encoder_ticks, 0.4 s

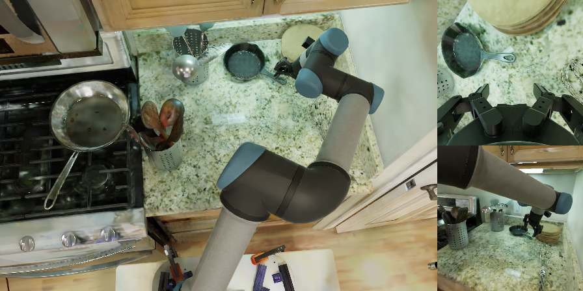R joints -214 -44 63 -108 -72 0, 757 -262 107, 16 26 -95, -55 -78 -31, 80. Camera 101 50 1227, 38 -4 -93, -12 -99 0
-390,1551,2762,817,1226,2052,80

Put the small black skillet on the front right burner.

-368,1536,2853,639,1310,2351,80
